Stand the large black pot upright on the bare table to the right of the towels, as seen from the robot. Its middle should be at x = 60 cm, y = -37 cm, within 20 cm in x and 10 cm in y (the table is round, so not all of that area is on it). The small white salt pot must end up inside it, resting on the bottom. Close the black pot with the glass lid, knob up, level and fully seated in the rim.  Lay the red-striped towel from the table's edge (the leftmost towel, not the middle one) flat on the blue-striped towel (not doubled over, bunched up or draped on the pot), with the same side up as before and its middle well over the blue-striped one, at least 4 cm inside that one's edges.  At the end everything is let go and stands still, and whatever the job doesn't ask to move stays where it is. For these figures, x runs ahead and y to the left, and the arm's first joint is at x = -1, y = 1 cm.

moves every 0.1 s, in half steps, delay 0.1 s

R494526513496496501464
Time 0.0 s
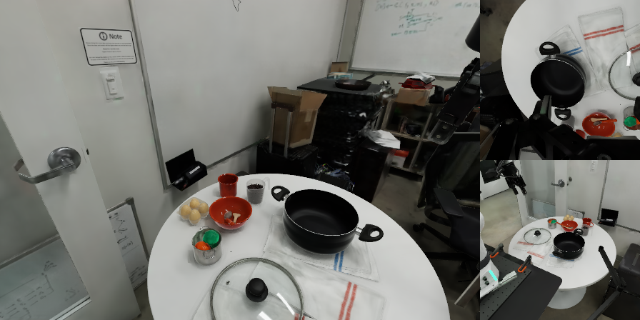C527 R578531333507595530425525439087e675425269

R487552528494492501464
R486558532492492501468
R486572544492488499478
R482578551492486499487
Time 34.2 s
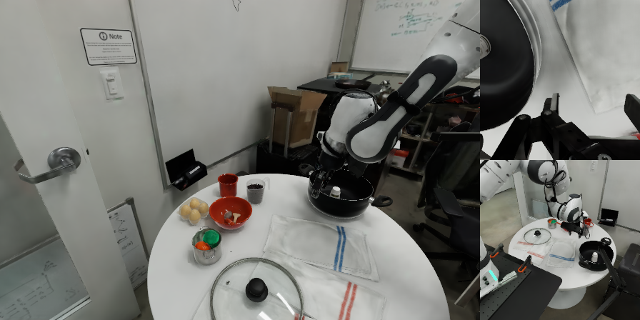C527 R566619416488599509439499421071e632475353

R479472418497500490500
R474474411497500490500
R484474423497500490500
R484476421496500488500
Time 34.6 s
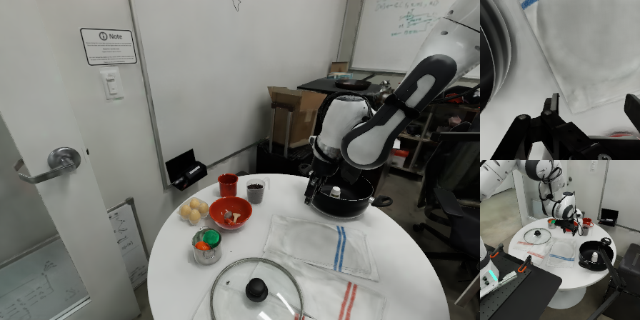C527 R558619406488599507440499420071e627474349

R483476419496500488500
R480478412496500486500
R490476423496500486500
R488478423496500486500
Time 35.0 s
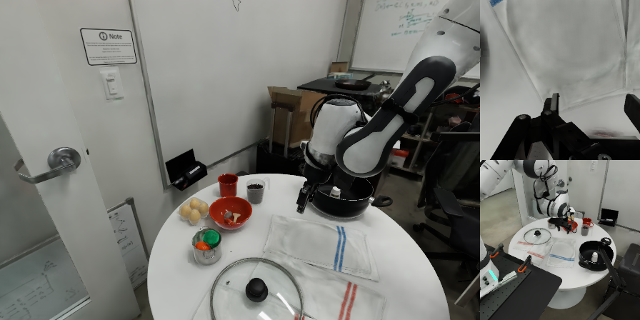C527 R550620397489599506442499419071e621474345

R486480423496500486500
R481482418496500486500
R489482431496500486500
R483484432496500486500
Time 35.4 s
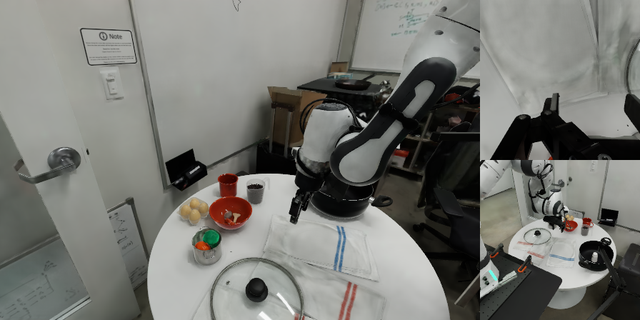C527 R543620386491600504443499418071e617474341

R479488432496500486500
R471492429496500488500
R478492440496500488500
R474498437496500488500
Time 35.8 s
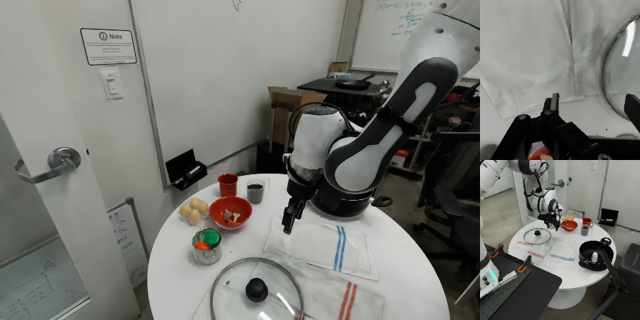C527 R537620376493600503445499417071e612474337

R469504433496500488500
R462508426496500488500
R470506437497502490500
R465506436497502490500
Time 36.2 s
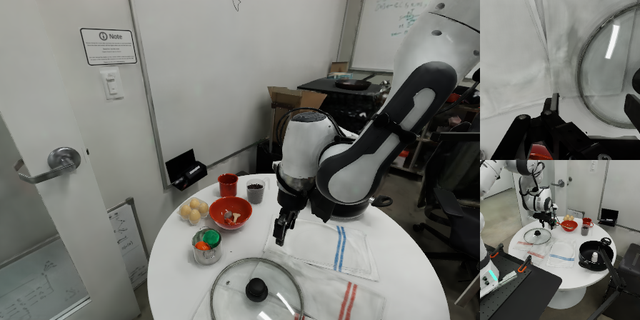C527 R530622367496600502447499415071e608476333

R463506436497502490500
R461508432497502490500
R468506440497502490500
R470504443497504492500
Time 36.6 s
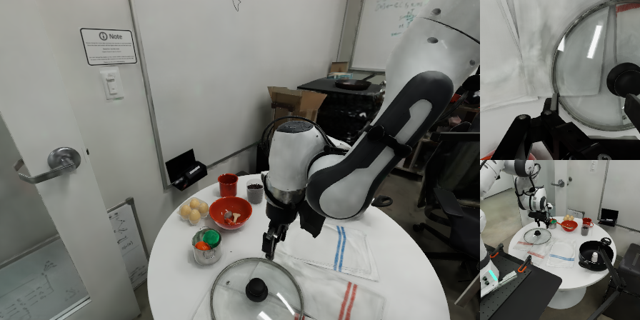C527 R522624358497600502448500415071e604479329

R476502453497504492500
R480500458497506492500
R487498463497506492500
R492496467497506492500
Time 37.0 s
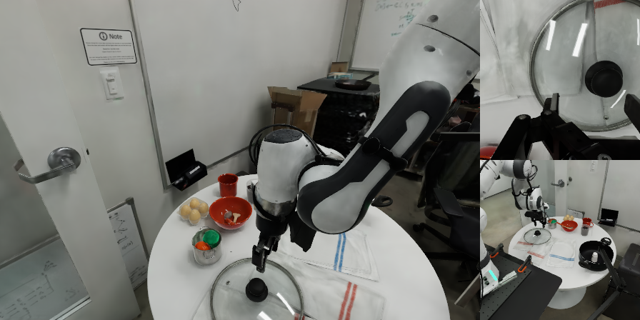C527 R517626351497600502448500414071e600482326

R496496470497506492500
R499494474497506492500
R499494476497504492500
R501494476497504492500
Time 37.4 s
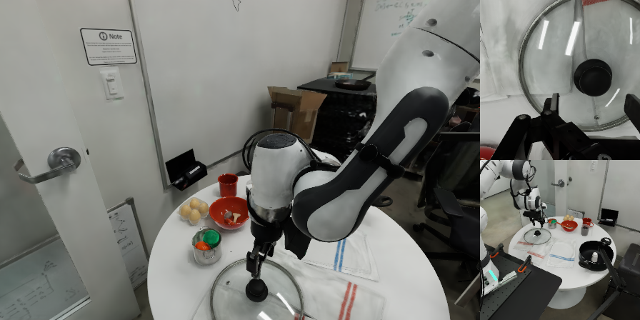C527 R514627348498600502448500414071e599484324

R501494476495506493500
R503492479495506493500
R506490483497506494500
R510490487497506494500
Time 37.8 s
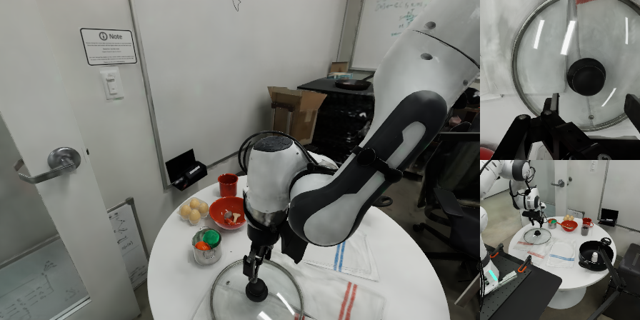C527 R512627346498600501448500414071e598485323

R513490488497506492500
R513490488497506492500
R513488488497504492500
R511488491497504494500
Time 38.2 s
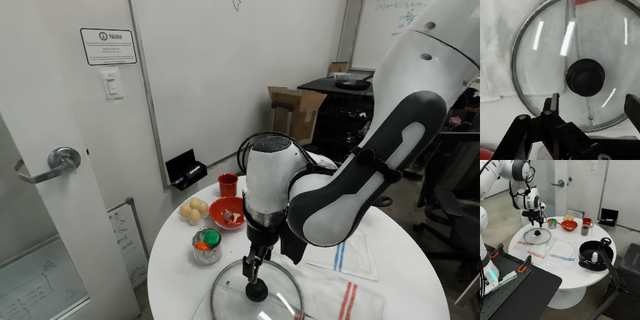C527 R512627346499600501448500415071e598485323

R509488493
R508490497
R508490501
R506490501
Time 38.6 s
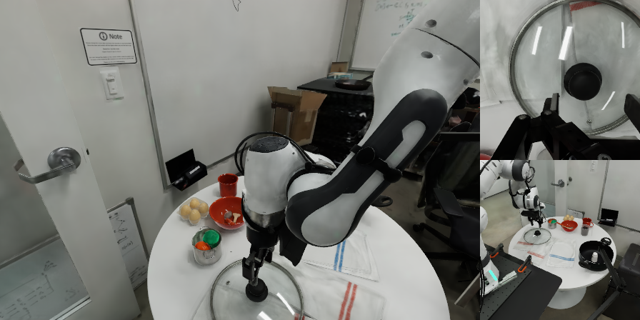C527 R513627345501600500446500416071e598485323

R506492501
R506496499
R506498497
R508500497
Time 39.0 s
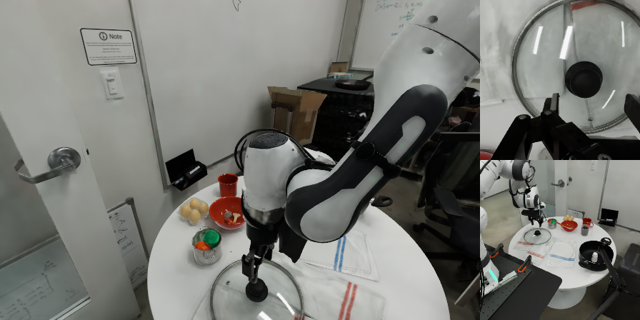C527 R513626345501600500446500416071e598484323

R506500497
hold
hold
hold
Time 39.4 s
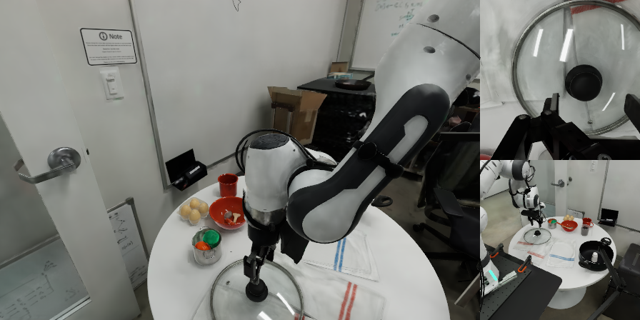C527 R514626345501600500446500416071e598484323

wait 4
R494530499
R492554499
R488572500
R484566502
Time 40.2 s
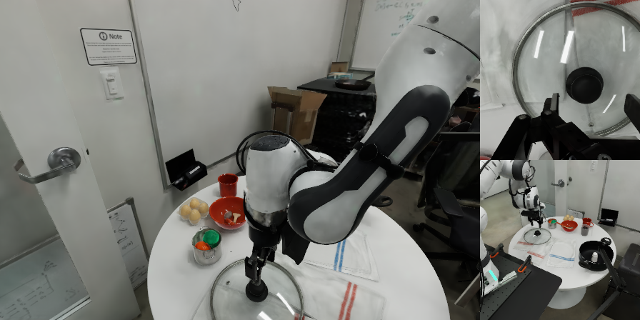C527 R515628344502600500446501416071e598484323

R476566505
R473560508
R471556510
R471554510
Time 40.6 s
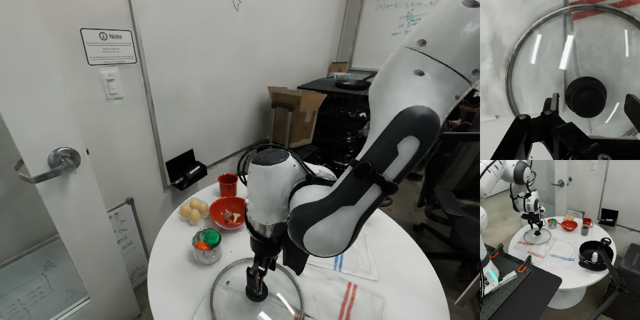C527 R516634343502600499446500416071e597490324

R473550508
R473546508
R475544507
R475542509
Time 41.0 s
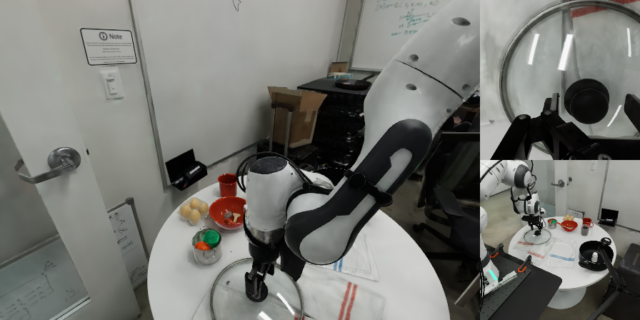C527 R515638343502600498446500416071e597494324

R475542509
R477536509504498503500
R479532509504498503500
R479526509
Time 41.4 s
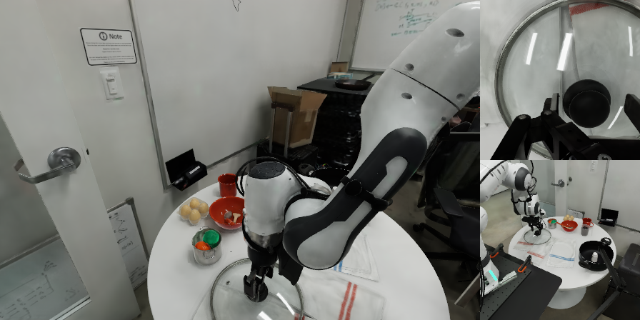C527 R514641343502600498446500416071e596496324

R481524509
R481522509
R481522509
R483520508
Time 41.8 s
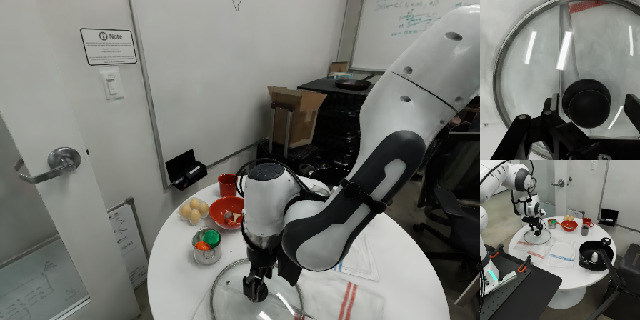C527 R514642343502600498446500416071e596498324

R487514508
R491508505
R495500505
R499496504
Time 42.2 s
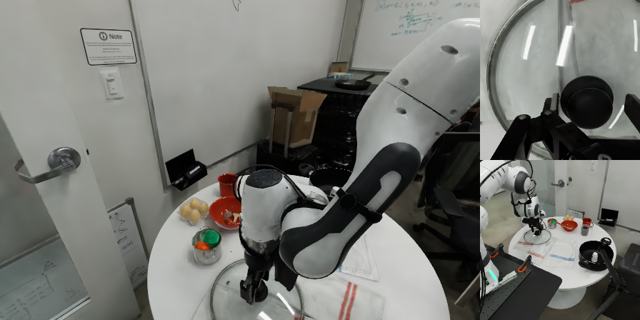C527 R512645344501600500446501416071e595501323

R502494502
R504496499
R506496497
R506496497
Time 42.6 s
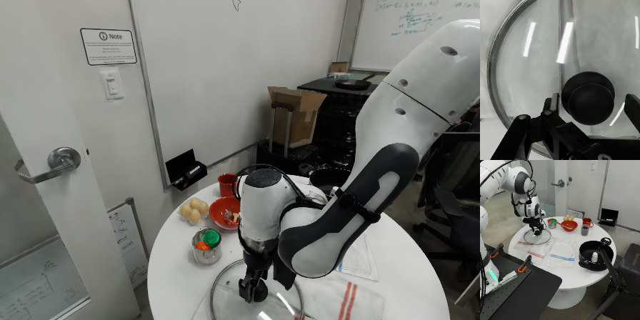C527 R511645345500600501446501416071e595501323

R506496497
R506496497
R506496497
R506496497
R506496497
R506496497
R506496497
R506496497
R504496497
R501494496
R499496496
R500496498
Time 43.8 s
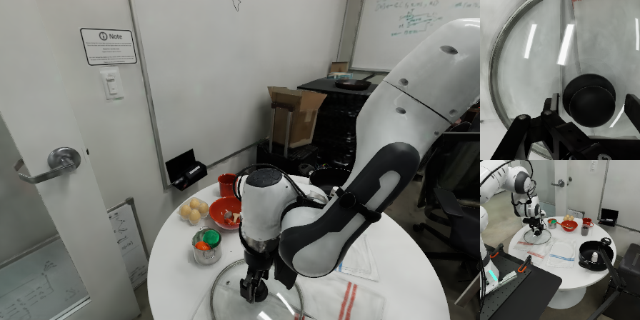C527 R512644345501600500446501416071e595501323

hold
hold
hold
R500502498500500500460
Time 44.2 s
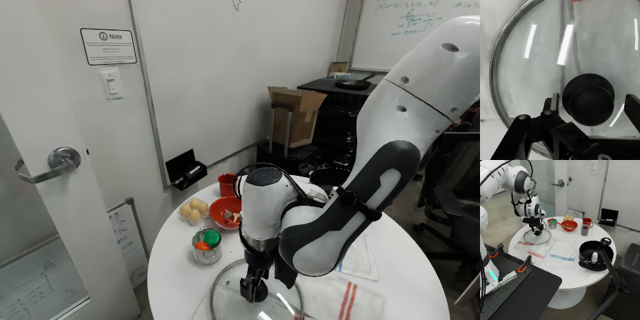C527 R512644345501600500446501416071e595500323

R500502498500500500460
R498502498500500500460
R498500498500500500460
R498500500500500500460
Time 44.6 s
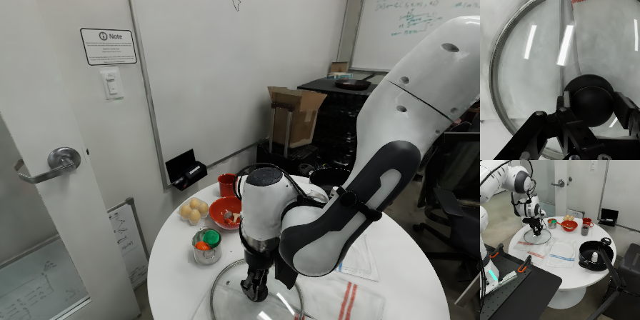C527 R512644345501600500446501416047e595500323

R498502498500500500460
R498502500500500500460
R498502500500500500460
hold
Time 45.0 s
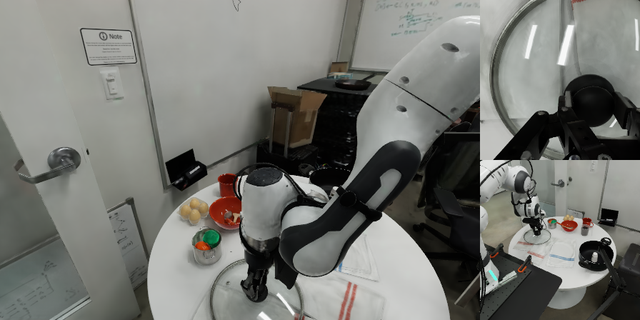C527 R512644345501600500446501416046e595500323

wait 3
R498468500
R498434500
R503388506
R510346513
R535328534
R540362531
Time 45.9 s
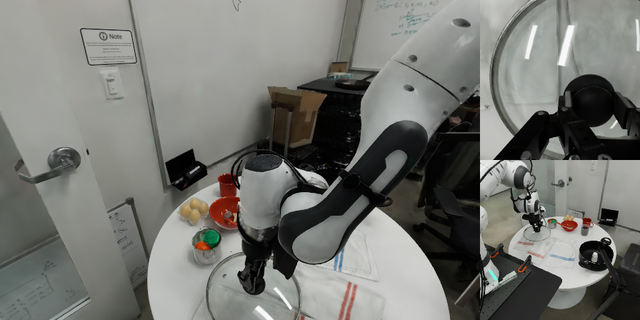C527 R510633345499600500447500415043e597493323

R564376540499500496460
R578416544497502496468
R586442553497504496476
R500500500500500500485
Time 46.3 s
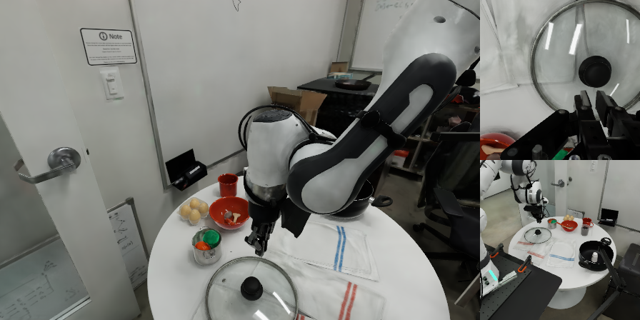C527 R515615353499600501446500416010e602477325

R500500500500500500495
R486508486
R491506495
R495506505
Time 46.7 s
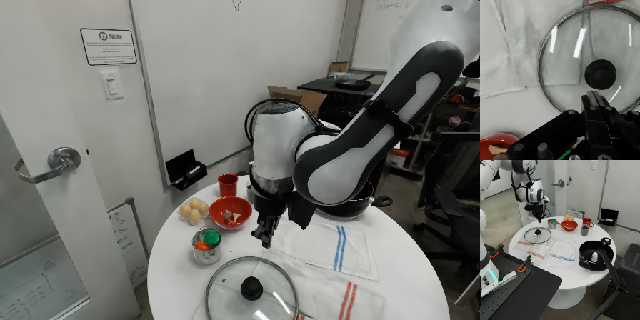C527 R516614353499600500447500415000e604474326

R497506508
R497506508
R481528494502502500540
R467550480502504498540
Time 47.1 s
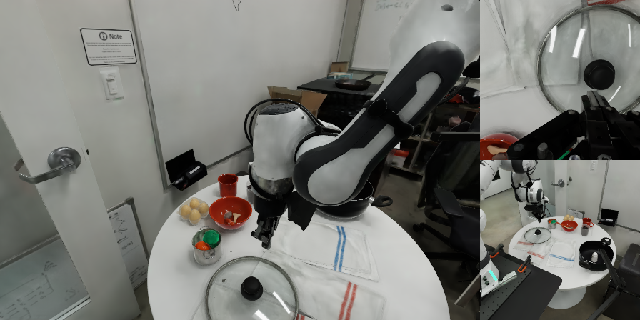C527 R516614353499600500447500415001e603475326

R463554477502504498540
R456570471502504498540
R454580476502504498540
R462570487504504497540
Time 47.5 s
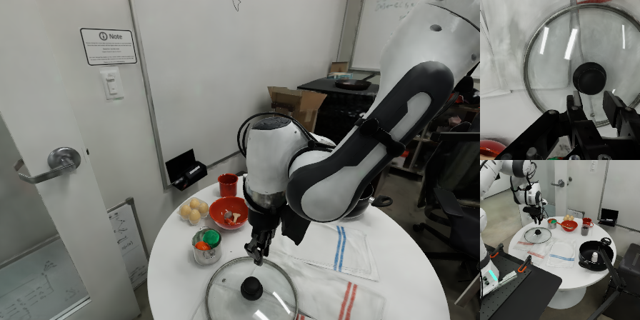C527 R513621348500600499447499415034e600481325

R469578498504504499533
R478578505504506499524
R483576510504506499515
R483558512504506499506
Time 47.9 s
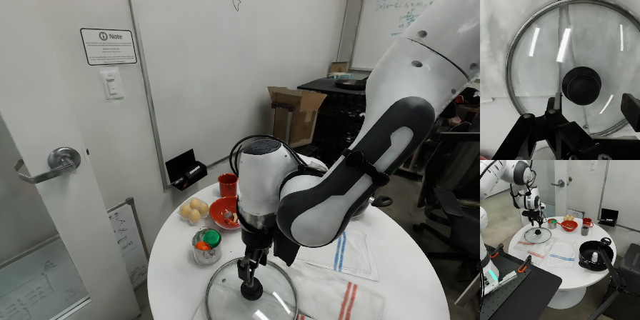C527 R510631345501600498447499415069e597490324

R483552512504504501500
R483544512506504501500
R485540512506504501500
R487538510506502501500
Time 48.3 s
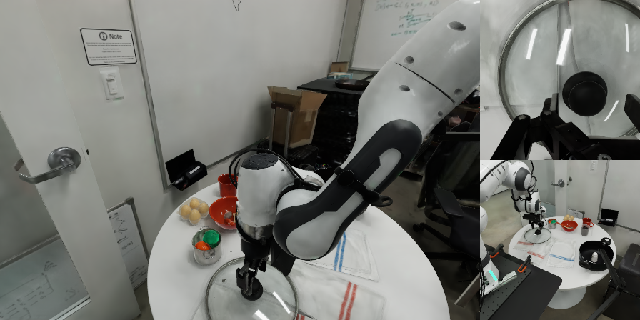C527 R510638345501600498447499415072e596497324

R487534510506502501500
R487532510506502501500
R487530512506502501500
R489530511504502501500
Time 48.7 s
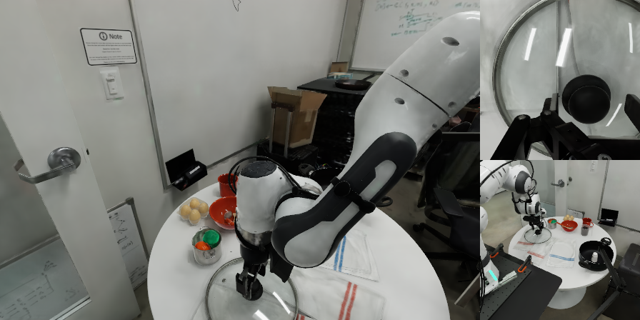C527 R510641345501600498447499415072e596500323

R489528511
R489522511
R491516509
R491510509
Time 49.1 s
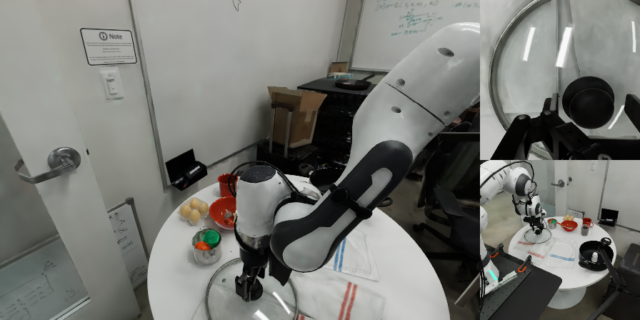C527 R509644345501600498446499416072e595503323

R491508509
R491508507
R493508507
R495508507
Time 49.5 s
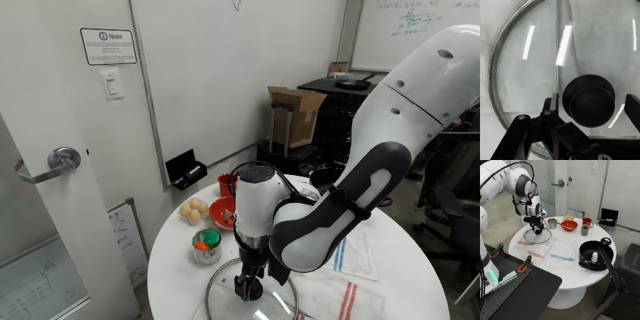C527 R509644346501600498446499416072e595504323

R497506504
R498504502
hold
hold
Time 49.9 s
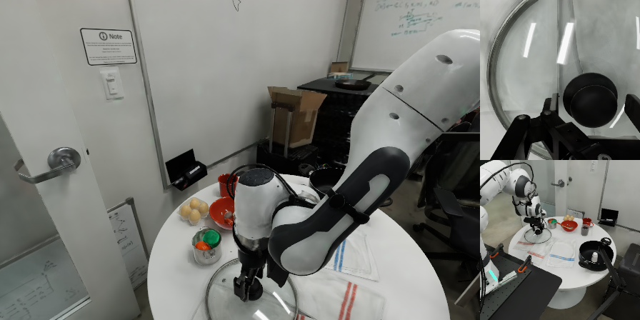C527 R508645346501600500447500415072e595505322

hold
hold
hold
hold
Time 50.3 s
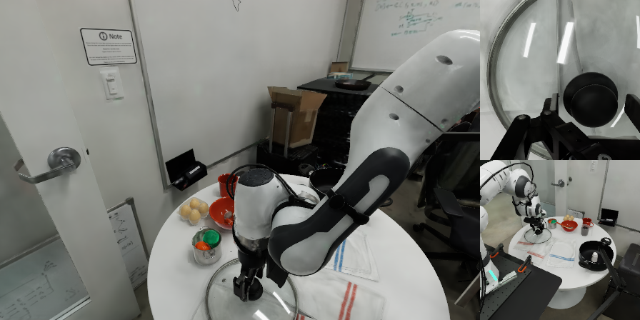C527 R508645346501600500446500416072e595505322

R502496500500500500460
R504494497500500500460
R504494497500500500460
R504494497500500500460
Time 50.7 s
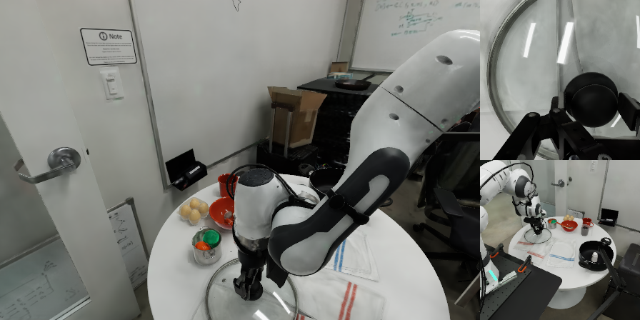C527 R508645346500600500446500416054e595505322

R506498497500500500460
R510502497500500500460
R508502497500500500460
R508502497500500500460
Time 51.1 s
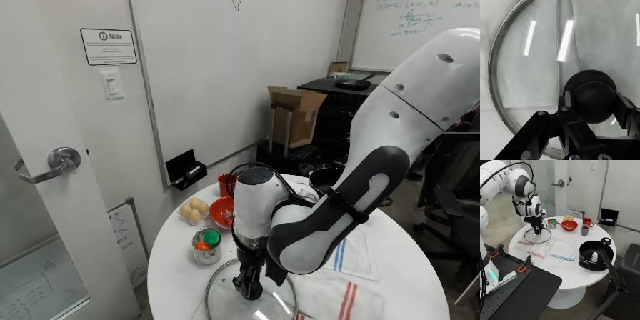C527 R507645347500600500446500416046e595505322

R508502497
R508500497
R508500497
R508500497
R508500497
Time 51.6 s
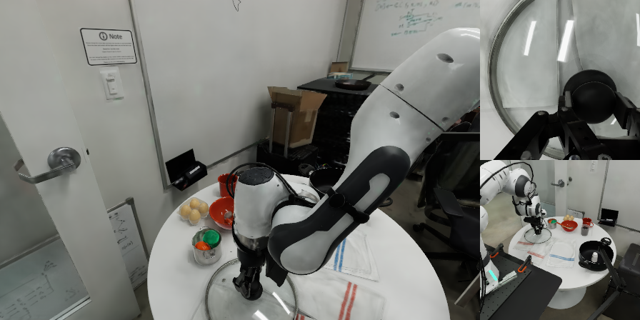C527 R507645347500600500446500416046e595505322

R508500497
R508466497
R506432497
R508386503
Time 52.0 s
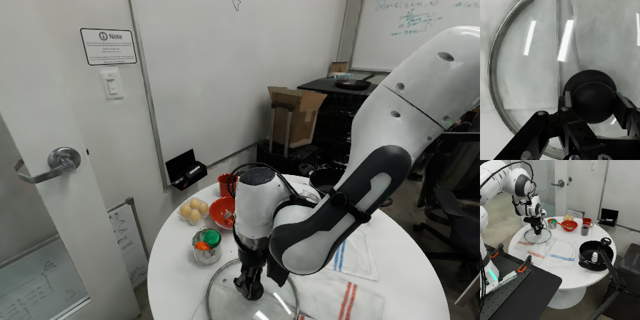C527 R508644346500600500446500416046e595503322

R506342511
R500356516
R520348532
R540350541
